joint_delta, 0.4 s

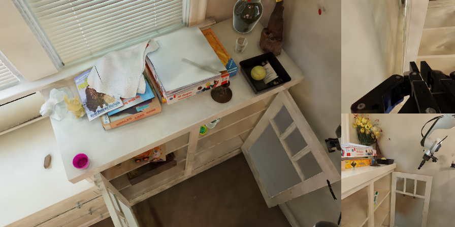R joints -9 32 -37 -106 63 143 -92, 550 -459 -25, 46 -6 -89, -8 99 -10, 12. Camera 353 269 979, 44 -11 -89, -25 -97 -1

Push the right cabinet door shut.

R464564493489491547453488
